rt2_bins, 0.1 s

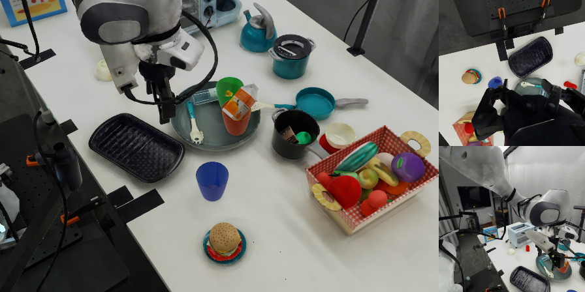R 407 -98 235, -6 8 -99, 23 97 7, 88. Camera 102 -756 982, 37 51 -78, 81 -58 0

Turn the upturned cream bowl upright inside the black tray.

0 129 138 123 135 127 115 0
